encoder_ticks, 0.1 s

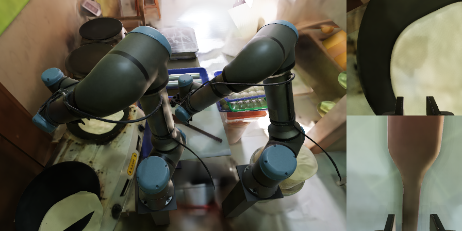R joints -44 -119 -120 -41 92 -11, 412 19 49, -12 -10 -99, 83 -55 -4, 40. L joints -29 -99 -119 -53 87 10, 365 569 208, 7 -3 -100, 76 -64 7, 28. Camera -260 182 1013, 60 -6 -80, -10 -99 0
1551,689,688,1582,3091,1927,40,1713,920,699,1444,3034,2166,28

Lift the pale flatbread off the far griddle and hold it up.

1496,667,753,1424,3148,1823,40,1713,920,699,1444,3034,2166,28
